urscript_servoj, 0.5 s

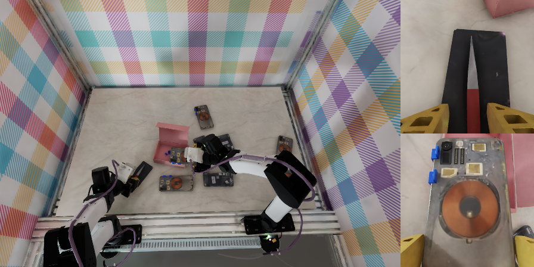R joints 40 95 44 4 -11 -42, 292 -21 66, 39 58 -72, 92 -17 36, 72. L joints 7 60 8 0 27 30, 230 260 22, 59 -37 -71, -53 -85 1, 31. Camera -123 7 965, 51 -6 -86, -8 -100 2
servoj([0.6919, 1.6526, 0.7731, 0.0634, -0.1936, -0.7372]) # right
rq_move(56) # right
servoj([0.1287, 1.0454, 0.1348, 0.0047, 0.4659, 0.5190]) # left
rq_move(169) # left

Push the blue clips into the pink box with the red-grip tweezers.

servoj([0.6762, 1.6668, 0.8322, 0.1889, -0.1909, -0.7546]) # right
rq_move(105) # right
servoj([0.1197, 1.0482, 0.1044, 0.0472, 0.4566, 0.5103]) # left
rq_move(168) # left
